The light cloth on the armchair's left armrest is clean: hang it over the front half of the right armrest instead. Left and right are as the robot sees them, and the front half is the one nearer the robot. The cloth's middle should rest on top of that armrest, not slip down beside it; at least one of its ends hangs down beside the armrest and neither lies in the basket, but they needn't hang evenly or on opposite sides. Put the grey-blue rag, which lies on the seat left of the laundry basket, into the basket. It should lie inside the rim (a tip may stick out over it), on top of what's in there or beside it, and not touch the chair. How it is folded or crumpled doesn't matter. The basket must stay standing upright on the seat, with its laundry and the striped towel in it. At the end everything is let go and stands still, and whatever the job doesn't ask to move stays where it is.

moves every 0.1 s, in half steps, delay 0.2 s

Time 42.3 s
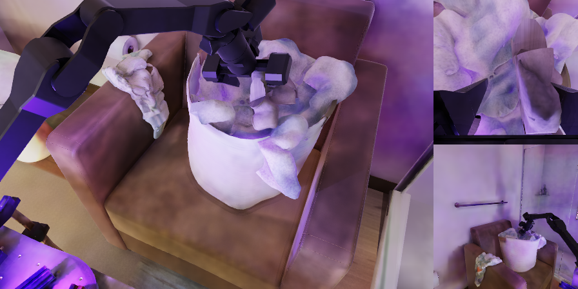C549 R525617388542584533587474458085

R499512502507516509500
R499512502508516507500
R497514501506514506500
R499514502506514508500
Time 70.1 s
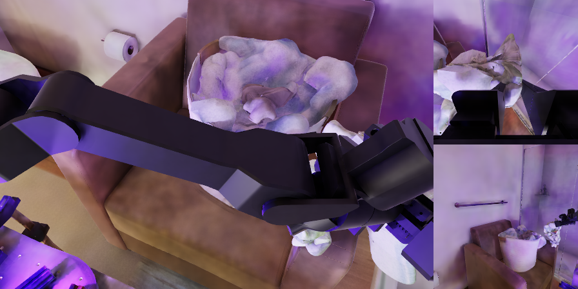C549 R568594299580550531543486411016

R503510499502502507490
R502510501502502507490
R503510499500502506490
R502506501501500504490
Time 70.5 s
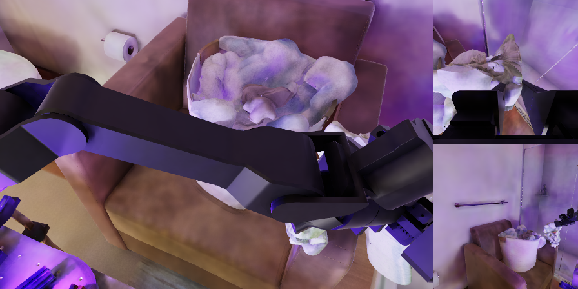C549 R568596299579554530543488410016

R503504499501502504490
R503508499502502507490
R503508499502502507490
R502508501502502507490
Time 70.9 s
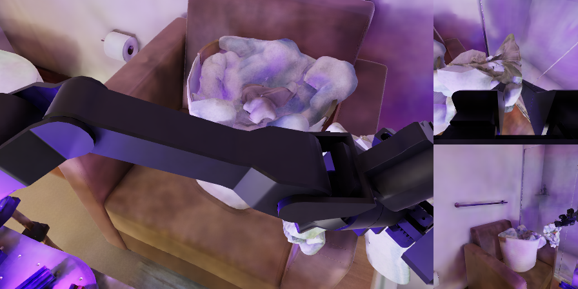C549 R568598299577557530542490410016

R502506501
R502504501
hold
hold
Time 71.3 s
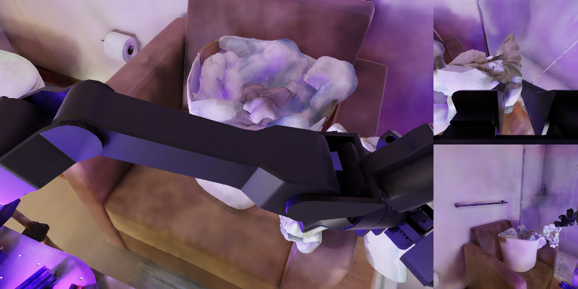C549 R569599299575559529541492409016

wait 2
R498488499499498497490
R496476501499498496490
R495470502498498493490
R493470502499498491490
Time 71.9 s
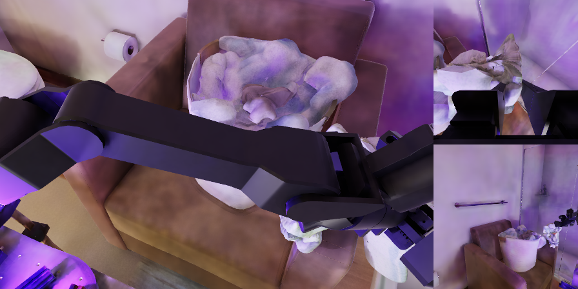C549 R568598299575559530542492409016

R495474502501498492490
R495474502500498494490
R495472502498498493490
R493468502499498491490
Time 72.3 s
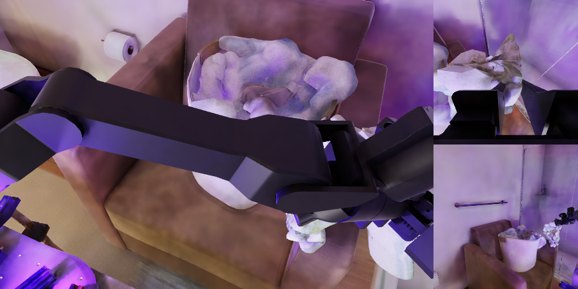C549 R568592299578555530542490410016

R492472504499498491490
R492470504501498492490
R494472504500498494490
R495476502500498494490
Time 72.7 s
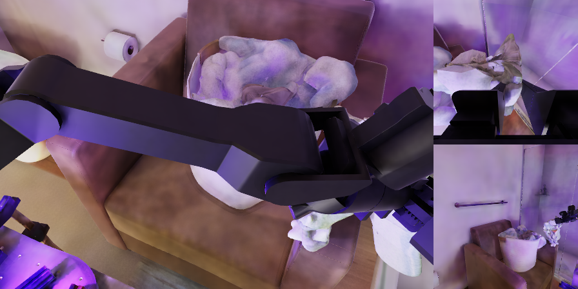C549 R567586299581550531543487410016

R490478503498498493490
R485476505498498493490
R485476507500498494490
R485472507500498494490
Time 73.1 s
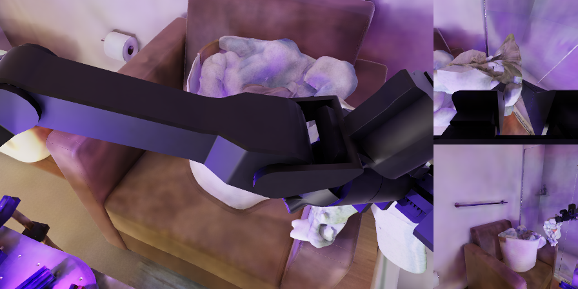C549 R565582300583547532543484411016

R483476507500498494490
R483478505498498495490
R481484506
R476486508499498497490
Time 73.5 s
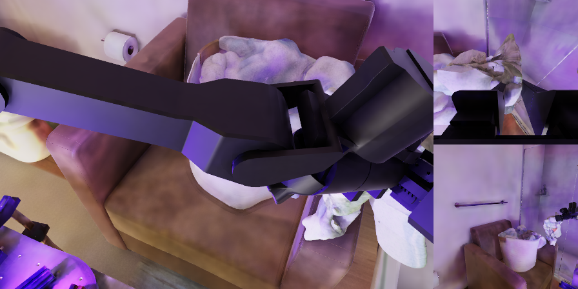C549 R562576301585542532543482412016

R473488510
R472490507499498496490
R472490507
R481492506
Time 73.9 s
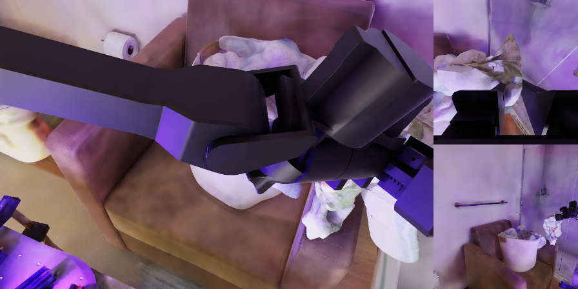C549 R557573303585541533544480412016

R481494506
R475492506
R470496506501500498490
R472492507
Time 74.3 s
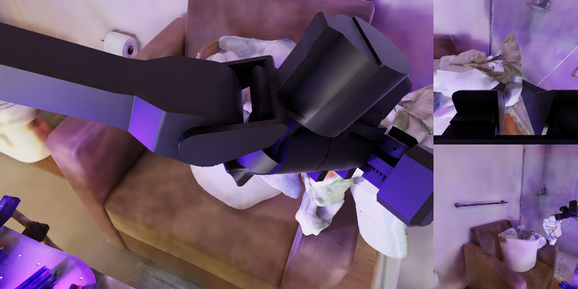C549 R553571304585540534544480413016

R472494507
R481496506
R481496506498500499490
R476494506
